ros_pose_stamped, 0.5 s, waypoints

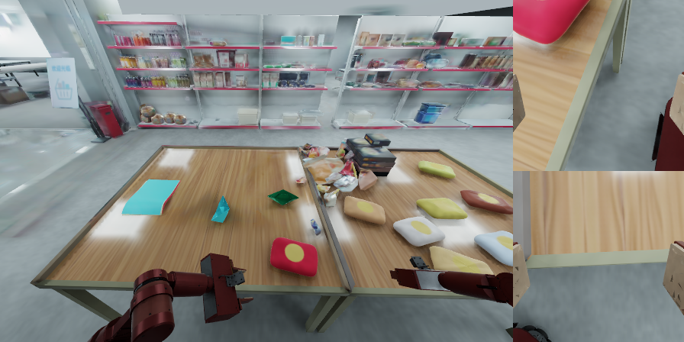R 505 -484 176, 46 -7 -88, -9 -100 4, 65. L 485 32 180, 26 -61 -75, -95 -29 -9, 70. Base. Head 0 36. Camera 265 2 773, 80 -2 -59, -2 -100 0
right_pose: {position: {x: 0.5047, y: -0.4835, z: 0.1756}, orientation: {x: 0.970, y: -0.037, z: 0.239, w: 0.029}}
right_gripper: {position: 0.0654}
left_pose: {position: {x: 0.4850, y: 0.0318, z: 0.1798}, orientation: {x: 0.741, y: -0.572, z: 0.306, w: 0.173}}
left_gripper: {position: 0.0702}
base: {forward: 0.0000, left: 0.0000, turn_left: 0.000}
head: {pan: 0.000, tilt: 0.635}

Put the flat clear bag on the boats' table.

right_pose: {position: {x: 0.5047, y: -0.4837, z: 0.1757}, orientation: {x: 0.970, y: -0.037, z: 0.239, w: 0.030}}
right_gripper: {position: 0.0650}
left_pose: {position: {x: 0.4850, y: 0.0317, z: 0.1797}, orientation: {x: 0.742, y: -0.571, z: 0.306, w: 0.174}}
left_gripper: {position: 0.0685}
base: {forward: 0.0255, left: 0.0014, turn_left: 0.005}
